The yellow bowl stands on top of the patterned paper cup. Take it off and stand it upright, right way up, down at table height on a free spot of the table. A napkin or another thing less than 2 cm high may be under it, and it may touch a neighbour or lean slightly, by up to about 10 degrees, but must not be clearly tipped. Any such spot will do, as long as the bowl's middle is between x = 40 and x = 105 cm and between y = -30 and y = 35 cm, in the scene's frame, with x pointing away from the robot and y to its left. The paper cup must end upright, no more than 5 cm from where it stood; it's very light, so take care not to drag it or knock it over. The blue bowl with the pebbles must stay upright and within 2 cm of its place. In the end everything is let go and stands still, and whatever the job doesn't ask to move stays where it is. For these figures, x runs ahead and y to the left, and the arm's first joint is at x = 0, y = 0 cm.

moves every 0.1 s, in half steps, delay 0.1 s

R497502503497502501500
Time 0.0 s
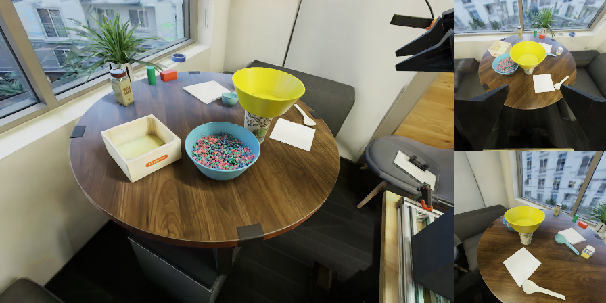C542 R579530348436565540552499585086

R487502512492510503500
R477508521483520504500
R466512534476530508500
R456520541472538511500
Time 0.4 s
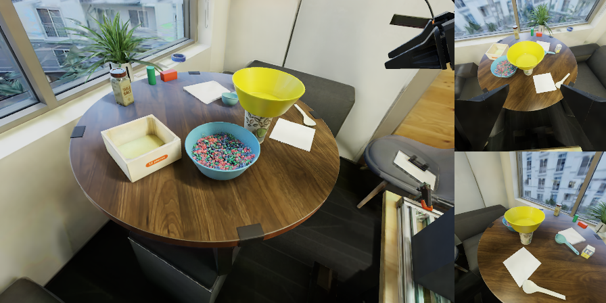C542 R574532352440568541563508578086

R452526548469542514500
R449530549468546516500
R447536548467546513500
R450538547471546515500
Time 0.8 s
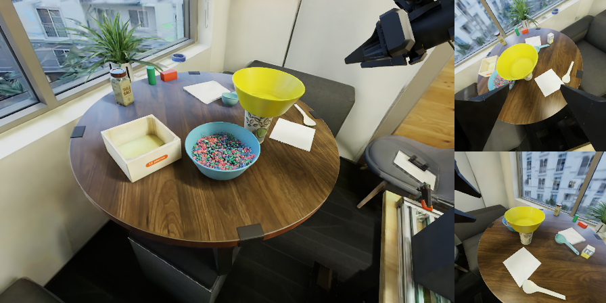C542 R564538362447572545582529550086

R455536545475542514500
R462534537478536513500
R471528525484528509500
R482516514492518505500
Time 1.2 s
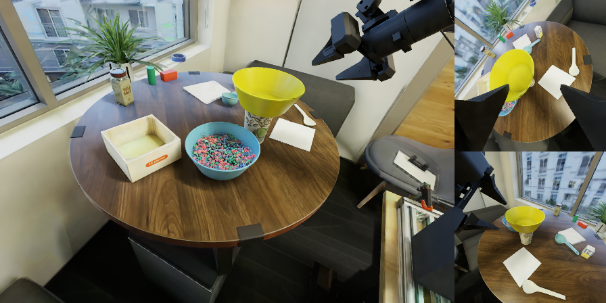C542 R556546369454575547589541522086

R493504508497506503500
hold
R499496502
hold
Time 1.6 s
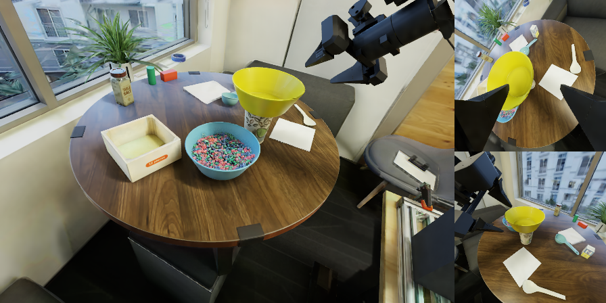C542 R555547371454576547589542519086

R498496499
hold
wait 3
R495508507500500500460
R489518513500502500460
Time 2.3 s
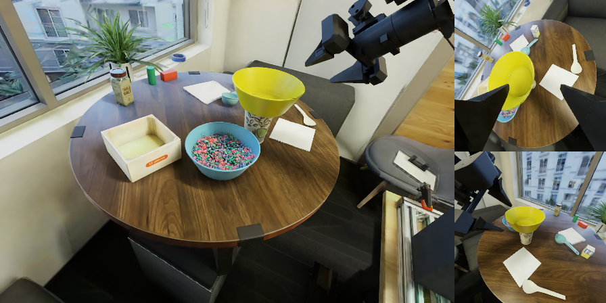C542 R555547371454575547589542519071

R485522516500502500473
R484520513500500500494
R486518514500500500490
R485518516502500501480
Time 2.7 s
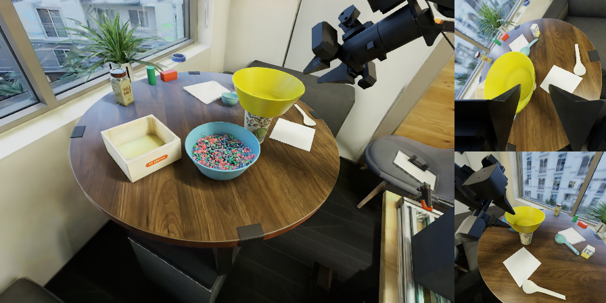C542 R552551374454575547589542519031

R484522515500500500495
R484520513500500500507
R489520513
R489516511
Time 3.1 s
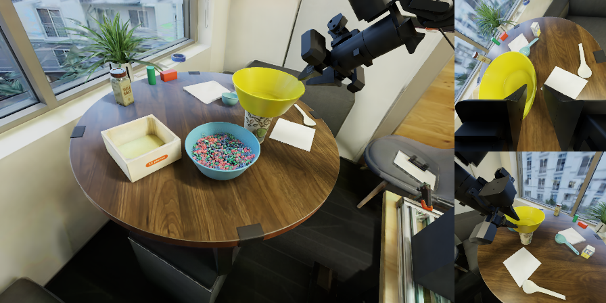C542 R549555377454575548589542519025

R489516511
R489516511
R490514509
R492510505
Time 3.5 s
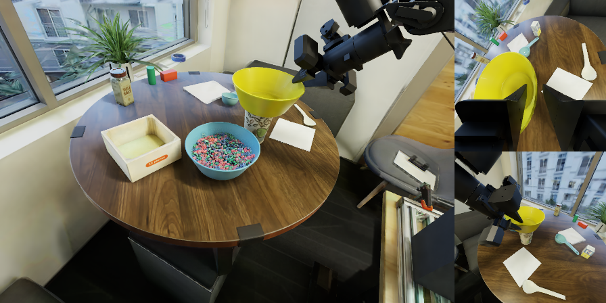C542 R547558379454575548589542519025

R497504503499500502474
R499502502499500502474
R500502500500500500488
hold
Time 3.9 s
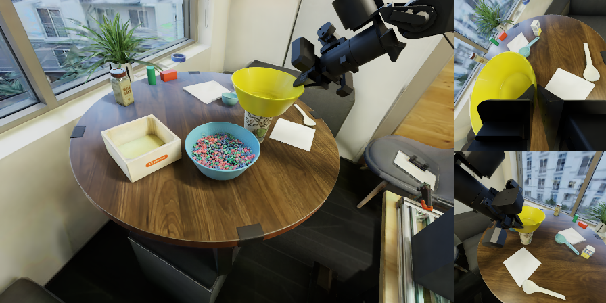C542 R547559379454575548589543519001

hold
hold
R502486501
R502472501
R501464498
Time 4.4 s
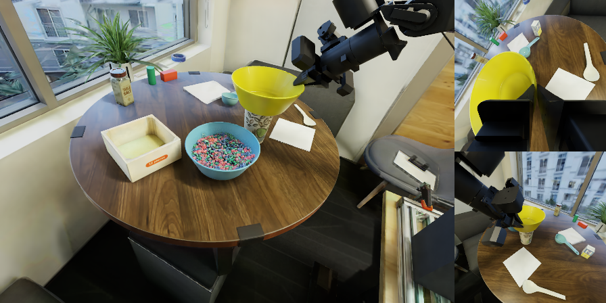C542 R547556379454575548589542519001

R500464500
R498478499
R498492499
hold
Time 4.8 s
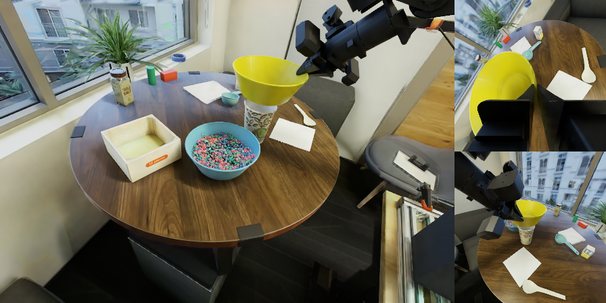C542 R547552379454575548588543519001

hold
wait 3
R502500518500502500499
R509502566500508500499
R523506620500516500499
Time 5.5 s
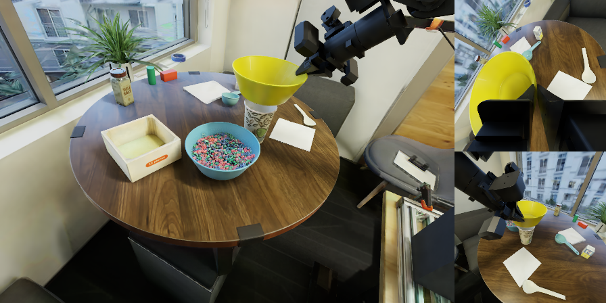C542 R547552384455575549589543517001

R536510647500520500499
R542512636498518499499
R533508592499512502499
R517504541
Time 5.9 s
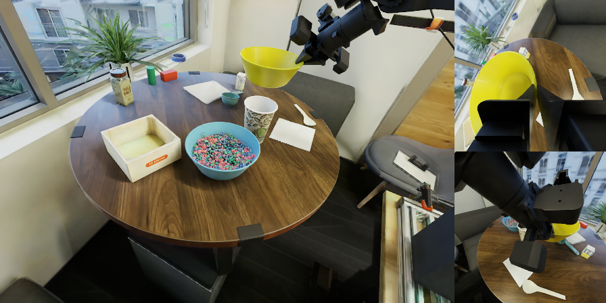C542 R555554410462575553590542505001

R500500506
hold
hold
hold
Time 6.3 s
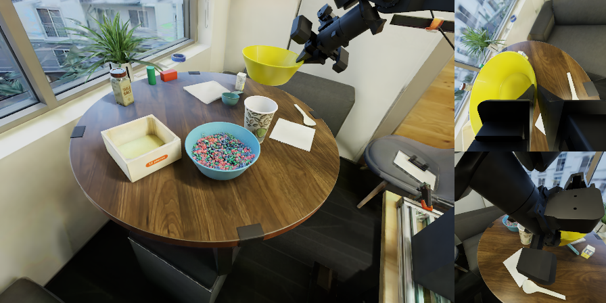C542 R555555411461575554590543505001

hold
R500512506
R497548518
R497590529500502500499
R504620534498504499499
R511624528
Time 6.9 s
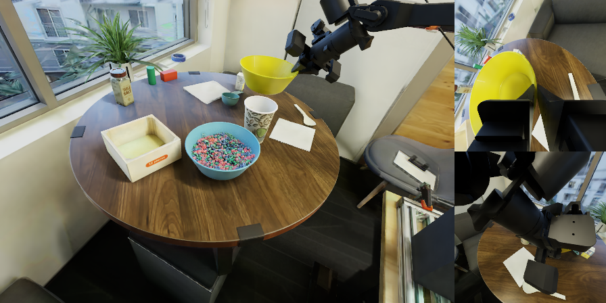C542 R555570416462575554590543504001

R514608520500504500499
R509572510
R501528503
R502504501
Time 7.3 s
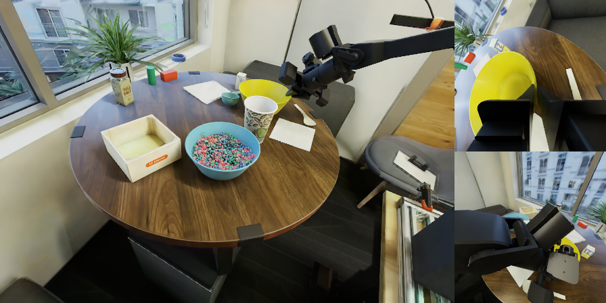C542 R557585418463575554590543502001

hold
hold
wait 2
R500506500
R500512500
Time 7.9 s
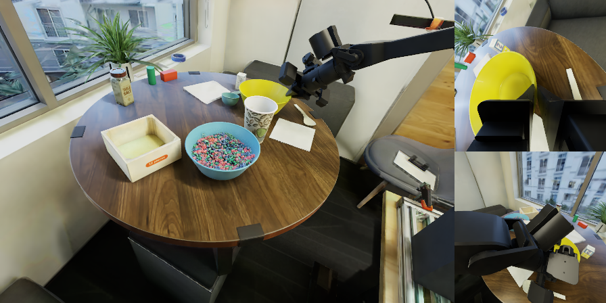C542 R557585418463575554590543502001

R500514500
R500512500
R499506497498500499529
R501504498498500499529
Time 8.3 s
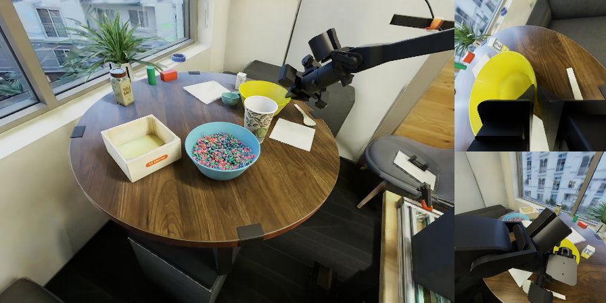C542 R557587418463575554590543503007

R506490490500500500540
R512478481500500500521
R518452470500500500520
R524430466500500500509
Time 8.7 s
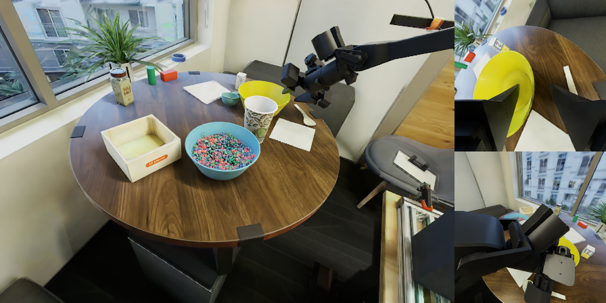C542 R559582415463575554590543502054

R520430471500500500505
R513438482
R505468491
R501488496
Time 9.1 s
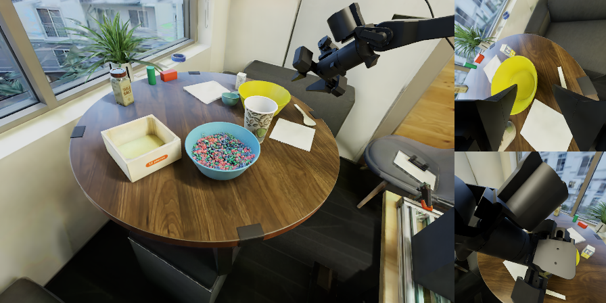C542 R562570411463575554590543502058

hold
hold
hold
hold
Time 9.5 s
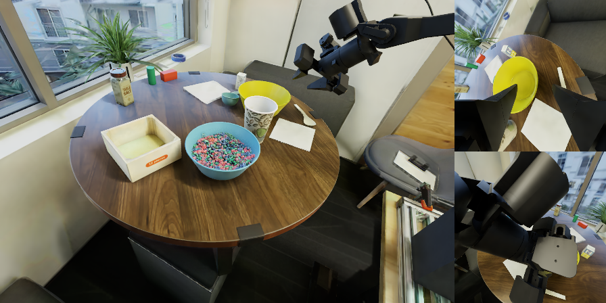C542 R562570411463575554590543502058

hold
hold
hold
hold
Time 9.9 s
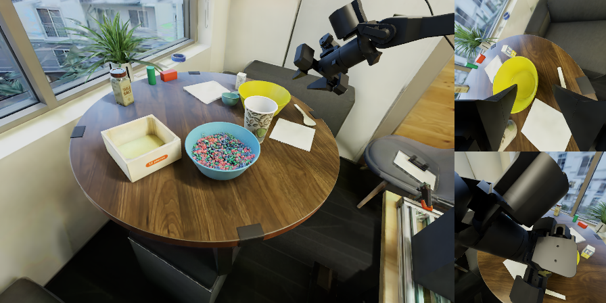C542 R562570411463575554590543502058

hold
hold
hold
hold
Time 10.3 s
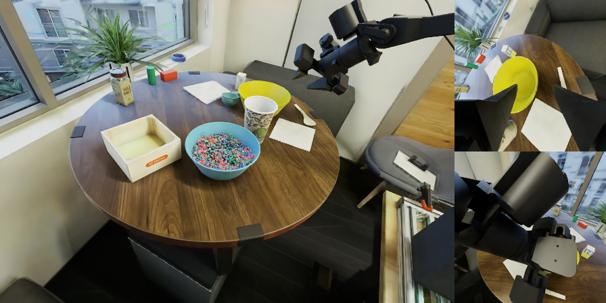C542 R562570411463575554590543502058

hold
hold
hold
hold
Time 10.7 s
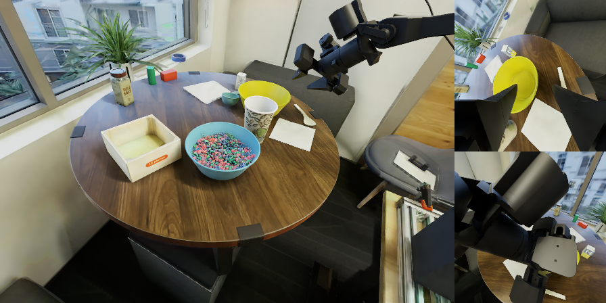C542 R562570411463575554590543502058

done
